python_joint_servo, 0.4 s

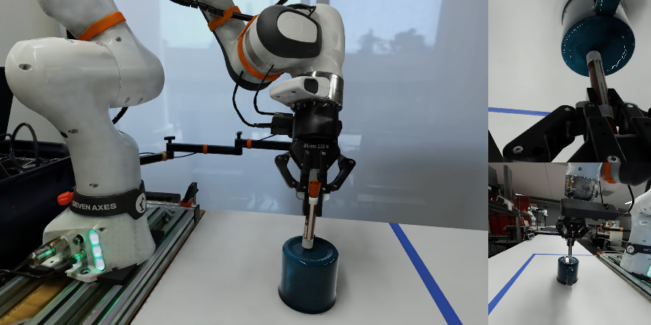R joints -21 -16 34 -159 -25 137 116, 362 -5 170, 1 -43 -90, 100 8 -3, 17. Camera 331 -485 385, -16 95 -28, 99 17 1
arm.servo_j([-0.361, -0.286, 0.588, -2.769, -0.430, 2.393, 2.027])
arm.gripper.move(0.017)

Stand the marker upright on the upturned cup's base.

arm.servo_j([-0.369, -0.270, 0.591, -2.785, -0.477, 2.447, 2.069])
arm.gripper.move(0.055)
